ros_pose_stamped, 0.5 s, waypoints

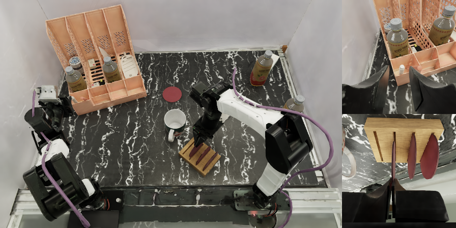R 189 -78 110, -13 12 -98, -67 -74 0, 3. L 348 435 190, 100 3 -7, 3 -100 -6, 34. Camera -178 -3 938, 51 3 -86, 0 -100 -3
right_pose: {position: {x: 0.1886, y: -0.0780, z: 0.1102}, orientation: {x: -0.930, y: 0.356, z: 0.084, w: 0.031}}
right_gripper: {position: 0.0026}
left_pose: {position: {x: 0.3478, y: 0.4350, z: 0.1898}, orientation: {x: -0.731, y: 0.012, z: -0.682, w: 0.032}}
left_gripper: {position: 0.0344}

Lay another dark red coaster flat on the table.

right_pose: {position: {x: 0.1826, y: -0.0820, z: 0.1722}, orientation: {x: -0.932, y: 0.352, z: 0.080, w: 0.033}}
right_gripper: {position: 0.0000}
left_pose: {position: {x: 0.3475, y: 0.4345, z: 0.1888}, orientation: {x: -0.730, y: 0.010, z: -0.682, w: 0.031}}
left_gripper: {position: 0.0343}
